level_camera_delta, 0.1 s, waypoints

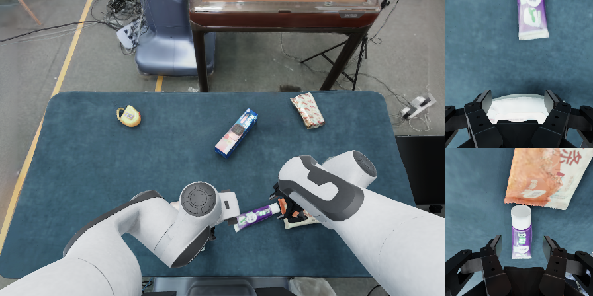R 182 798 131, -40 91 -14, 32 0 -95, 55. L -42 801 92, 1 100 0, 21 0 -98, 70. Camera 874, 0 92 39, 100 0 0

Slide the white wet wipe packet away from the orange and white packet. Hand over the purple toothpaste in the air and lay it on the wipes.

R484534495499500499501 L500538500500500500501
